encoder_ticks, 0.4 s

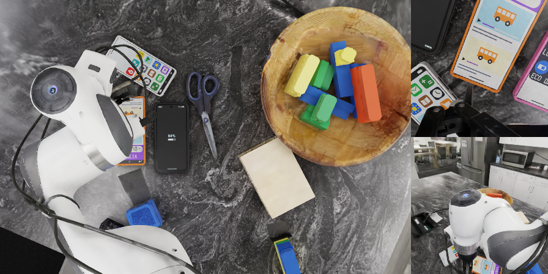R joints 29 27 13 -98 -8 125 7, 508 431 49, 1 0 -100, -61 79 -1, 88. Camera 499 204 972, -1 -1 -100, 25 -97 0
2377,2352,2197,928,1958,3469,2124,88

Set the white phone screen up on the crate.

2316,2446,2218,1063,1935,3418,1834,88
